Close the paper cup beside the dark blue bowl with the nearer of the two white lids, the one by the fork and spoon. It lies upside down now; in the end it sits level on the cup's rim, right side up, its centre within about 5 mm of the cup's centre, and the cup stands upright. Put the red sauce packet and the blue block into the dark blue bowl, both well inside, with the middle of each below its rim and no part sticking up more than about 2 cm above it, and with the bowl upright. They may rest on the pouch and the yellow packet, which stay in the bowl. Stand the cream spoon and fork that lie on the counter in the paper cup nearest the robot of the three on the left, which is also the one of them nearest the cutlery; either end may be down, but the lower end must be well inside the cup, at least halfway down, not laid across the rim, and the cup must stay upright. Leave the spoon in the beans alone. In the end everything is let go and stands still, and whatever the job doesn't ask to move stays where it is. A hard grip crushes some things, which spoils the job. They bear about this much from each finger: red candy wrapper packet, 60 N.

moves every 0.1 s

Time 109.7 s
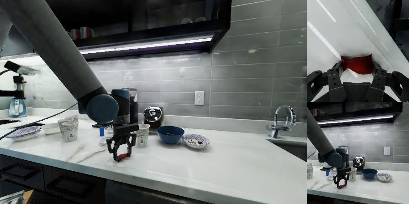C505 R465578365500600500419500441054

R500485500
R501488500
R501492500
R501496500
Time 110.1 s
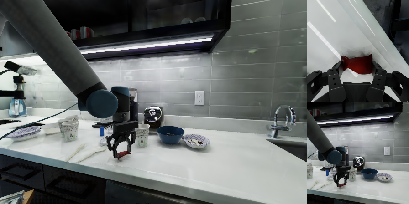C505 R465575365500600500419500441054

R501498500
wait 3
R505491500500499500500
R508482500500497500500
R524467500500494500500
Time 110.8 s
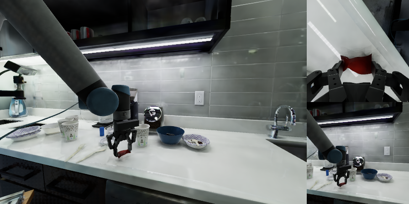C505 R466573365500600500420500441054

R538456500500490500500
R555445502500487500500
R566438504500485500500
R574439516500483500500
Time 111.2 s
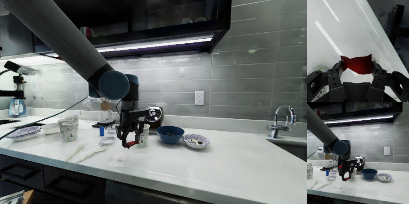C505 R478561366500600500426500433054

R578442527500481500500
R576454546500481500500
R573466561500480500500
R567479574500481501500
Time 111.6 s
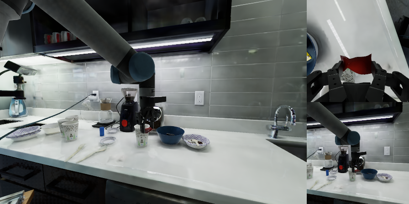C505 R496548375501600500437501422054

R562489583500481501500
R558496589500482501500
R555500592499482501500
R549515585499483501500
